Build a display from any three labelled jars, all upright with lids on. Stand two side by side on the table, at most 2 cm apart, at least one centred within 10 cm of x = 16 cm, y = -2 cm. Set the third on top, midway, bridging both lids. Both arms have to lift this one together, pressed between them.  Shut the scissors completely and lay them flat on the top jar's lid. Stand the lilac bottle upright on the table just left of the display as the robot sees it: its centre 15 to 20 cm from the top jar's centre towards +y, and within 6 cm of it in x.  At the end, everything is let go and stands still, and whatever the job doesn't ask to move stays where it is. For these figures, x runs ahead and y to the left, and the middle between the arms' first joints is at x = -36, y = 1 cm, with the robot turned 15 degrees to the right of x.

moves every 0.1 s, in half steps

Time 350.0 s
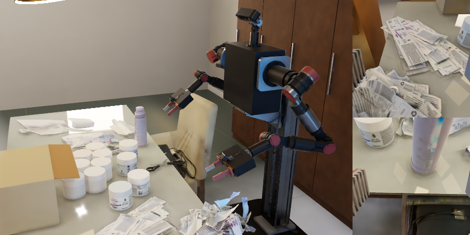C520 R485683783427563474465497594070e593663839 L532679588412535469467500594071e664669633

R496496499503492499500 L490504505501502498460
R498498495503486497500 L482508508501504496460
R491490488510470495500 L480508510499506496460
R489484483515456493500 L480508510499506496460
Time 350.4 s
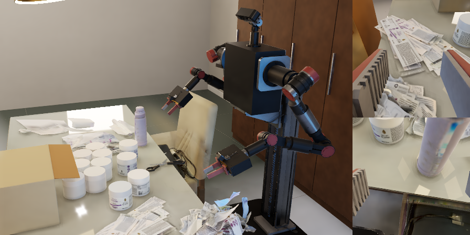C520 R484680781433566466449492585070e581662847 L528680590411537473471500596030e660671629

R483476483517448493500 L467510514501508492464
R482474481518442492500 L455514520502512490476e453518436
R479474475518440492500 L444514524502516490488e442516426
R479474471520440492500 L439516527500518487500
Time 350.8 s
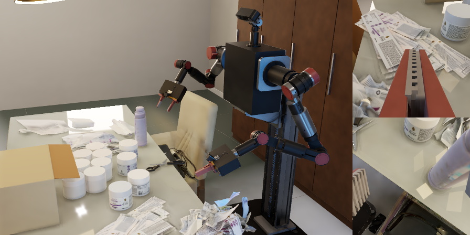C520 R480675776456576452416485553070e551657856 L518683595412544483481500598000e650674617

R475480440518442496500 L435514525502516488500
R471486411516444497500 L435514527502516488500
R472500390510458502500 L435514527502518488500
R472514377504474506500 L435514527502518488500
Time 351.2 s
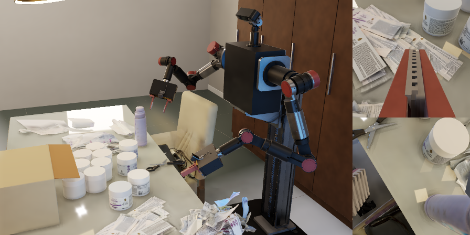C520 R472674758473582449404480519070e523657842 L503687602415553496494499600000e632675604

R479526375499486508500 L435514527500518487500
R484528375495492509500 L433514527500518487500
R488532374493496508500 L433514527502518488500
R488534374495498509500 L434514529502516488500
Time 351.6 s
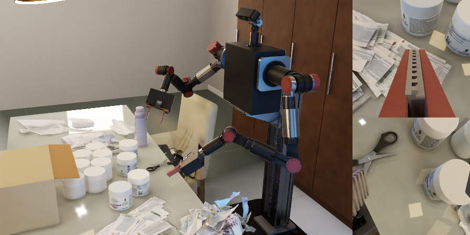C520 R468680732470578446405473514070e517663823 L489691609421561508509499600000e614671594

R489534377495498509500 L433512531502516488500
R489534377493498508500 L432510535502518488500
R489536377495498509500 L431510532502518488500
R490534375495498509500 L431510532504518489500
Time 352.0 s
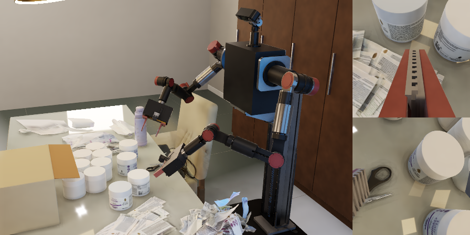C520 R464687707464573443407466515070e517666805 L475695616430569519522496597000e595664591

R492534376495496509500 L433508531504516489500
R492534376495496509500 L434508529502516488500
R491534378495498509500 L440508529504516489500
R493534378495498509500 L446506527503514491500
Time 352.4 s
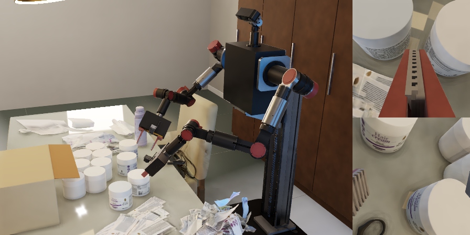C520 R460694681459568439410460516070e518665788 L462698622440575528533492594000e578654592

R497530392495498507500 L461504520503508492500
R497526408495498507500 L474500514502506494500
R499520432 L476504513501506496500
R503514450499498502500 L476504513503504497500
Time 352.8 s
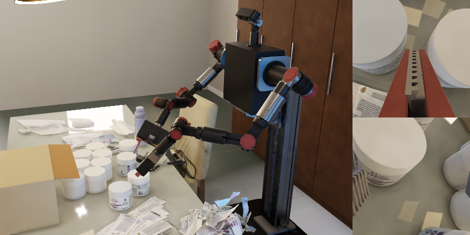C520 R457698664456565437411457517070e519662775 L456700625444577531538490592000e569647595

R506508472 L488502509
R508506490 L497498503
R508506496
R508506496
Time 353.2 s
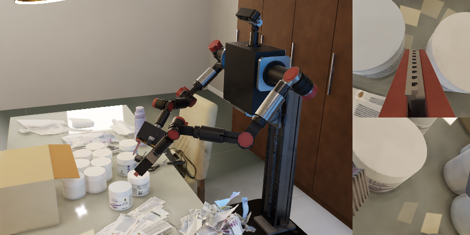C520 R457698662456564437412456517070e519661773 L455699625445577532539489592000e567646596

R508506496
R508506496
R503504497
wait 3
R503518499 L503518503
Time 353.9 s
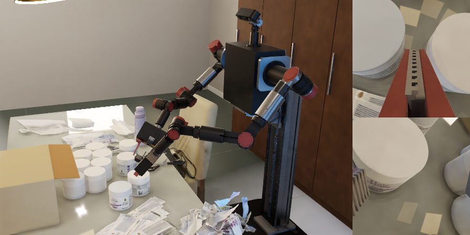C520 R457699662456564437412456517070e520661773 L455700625444577532539489592000e567646597

R503534497 L505536504
R504560495 L502560505
R503580492 L502578507
R501582492 L502578507
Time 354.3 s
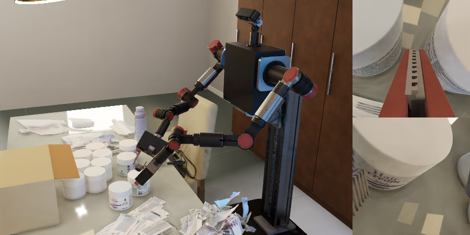C520 R457712660456564437412455517070e522662771 L455713626445577532539490592000e568649600

R500576489 L501574509
R497548484 L503544516
R496520477 L503518522
R499500480 L501506520
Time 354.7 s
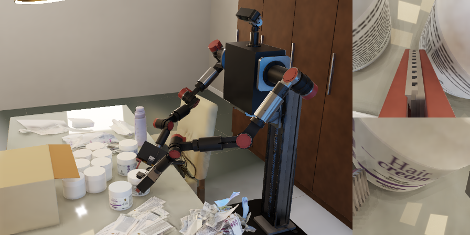C520 R458722657456564437412456516070e523660766 L456722629445577533538489592000e567650604

R504492484 L500498517
R503496492 L499498508
R501500498
hold
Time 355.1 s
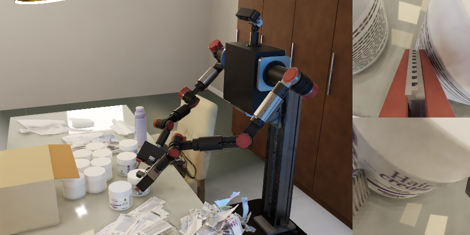C520 R458721656456565437412456517070e523659765 L455721630444577532538490592000e568651605

hold
R512500507 L512500509
R522500515 L524500517
R533502520 L536502517
R544502520 L546504519
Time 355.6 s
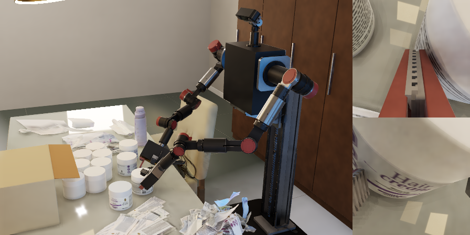C520 R463721659456565438412456516070e526663770 L461720634444576532538489592000e574656603

R547500517 L550506516
R548500513 L551504512
R551502506 L553504506
R551502501 L552504502
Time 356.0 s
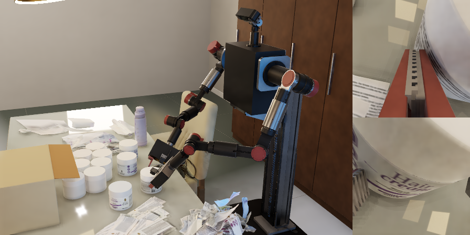C520 R473721662456565438412456516071e533669774 L472721636444576532538489592000e584663601

R553500496 L553504496
R552502491 L552504491
R542502490 L544504490
R534500489 L533504491
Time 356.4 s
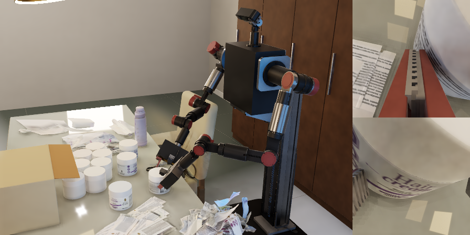C520 R482721660455565438412456517071e540671774 L481721635444576532538489592000e593667598

R519500494 L517504493
R505500498 L506502500
hold
hold
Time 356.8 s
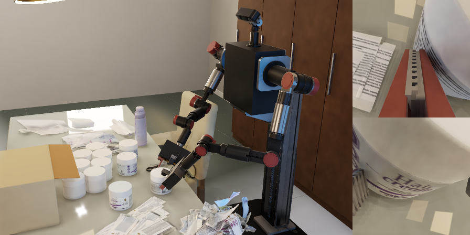C520 R484721660456565438412456517071e541671774 L483721634444576532538489592000e595667597

hold
R505496517 L500500494
R504492536 L499498485
R503448527508500496500 L497494478
R504404512514500490500 L498492476
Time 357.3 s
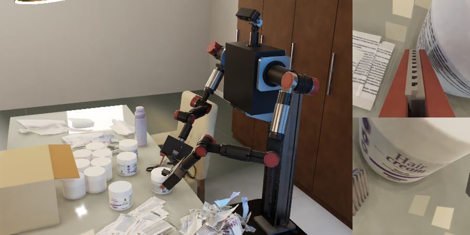C520 R487715665458569441410458514071e540672776 L483721633445576534539488591000e595666596

R474400531517498489500 L499480480
R446414555520496486500 L498470487
R414452573516494486500 L499460491
R400486581512490490500 L499454491
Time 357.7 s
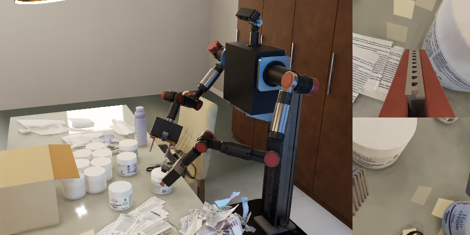C520 R474698675468578447407465504071e526665774 L483714631445576533539488591000e594665593

R395498585512492490500 L499452491
R395496583512492490500 L498450493
R396496581512492491500 L498458493
R396496581510492489500 L498464493
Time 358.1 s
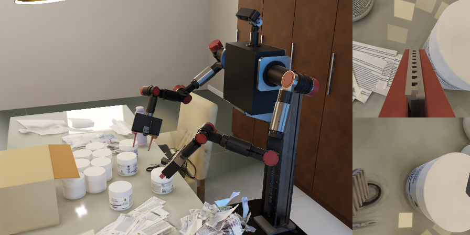C520 R452699694479586453404472493071e511657780 L483704630445576533539488591000e592663591

R404494576510492489500 L499470496
R414492567509494493500 L499476496
R441496547506496494500 L499484496
R461496531504498495500 L499488497
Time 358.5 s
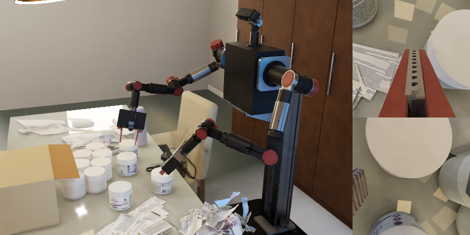C520 R436698707486590458403478487071e500647782 L483699629445576533539488591000e591661589

R482498515 L499494497
R495498502
hold
hold
R501516498
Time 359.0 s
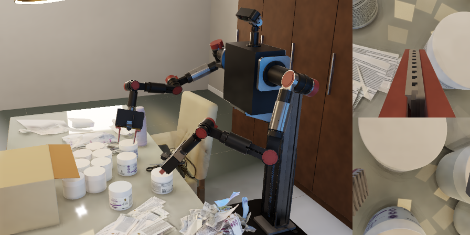C520 R434699708486590458403479486071e499645782 L483699629445576533539488591000e591661589

R505532493
R503554491
R503572492
R502572494
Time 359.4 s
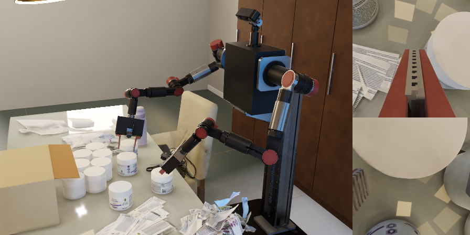C520 R434710706486590458403478487071e501647780 L483699629445576533539488591000e591661589

R501564496
R501544492
R498528487
R509514476501492503500
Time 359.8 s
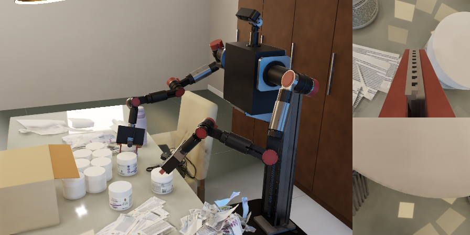C520 R435720704487590458403479485071e502647777 L483699629445576533539488591000e591661589

R521502465500484506500
R532502458497476508500
R540504455497472509500
R544504456498472510500
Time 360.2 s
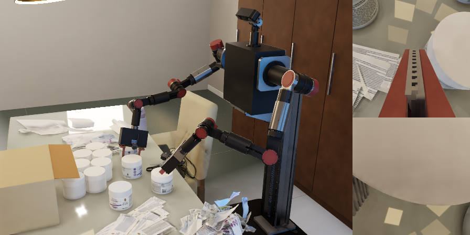C520 R441720695488588455410472468071e505648773 L483699629445576533539488591000e591661589

R543504458499472508500
R541502457497472508500e522506476
R542502456497474509500e522506476
R544502456498482506500
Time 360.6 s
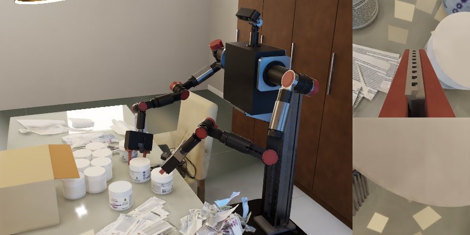C520 R450720685492587451420465451071e509649769 L483699629445576533539488591000e591661589

R544502461499488504500
R534500470499494502500
R527502478
R515502488
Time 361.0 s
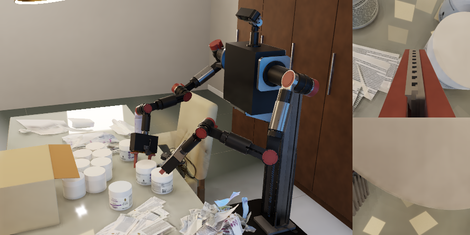C520 R457720679493587451423464448071e512651767 L483699629445576533539488591000e591661589

R503500497
hold
hold
R490494516
R483488530
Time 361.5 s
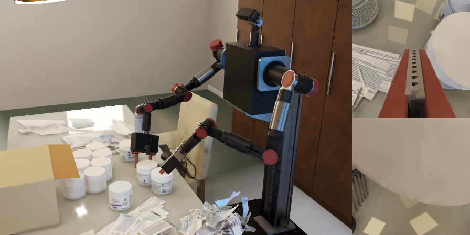C520 R457719680493587450423464448071e511651767 L483699629445576533539488591000e591661589

R484444522
R486406516
R475406546503506497500
R465420579507512492500
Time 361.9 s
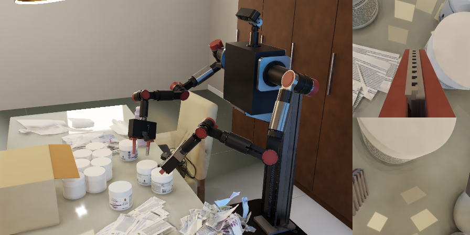C520 R454702688495588452420467449071e507650773 L483699629445576533539488591000e591661589

R455460605512516490500
R452490621515520488500
R452498627516522486500e479492541
R452500625516522486500e478488537
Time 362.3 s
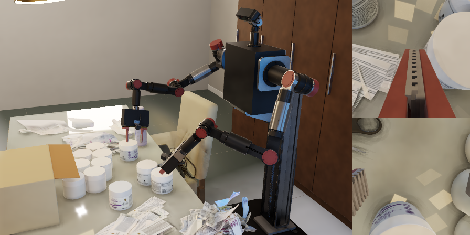C520 R444699714497593463411480459071e501647782 L483699629445576533539488591000e591661589

R453498623514522486500
R452498625514522486500
R455496613512520490500
R459496602512518490500
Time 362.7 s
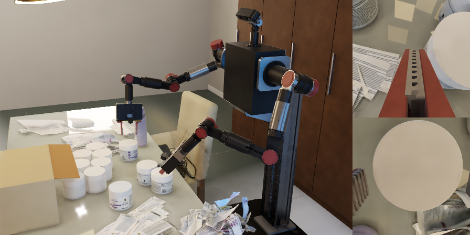C520 R434699739501596472404493472071e495642790 L483699629445576533539488591000e591661589

R472498571509512493500
R482498544504508495500
R491500524
R498498506
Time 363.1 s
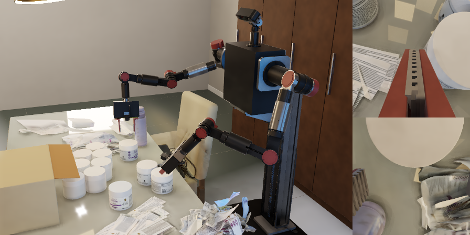C520 R431699748503597476403497477071e492639793 L483699629445576533539488591000e591661589

hold
hold
R501514496 L493500519492506504500
R503530492 L486500538487512508500
R503550492 L476500561477520515500
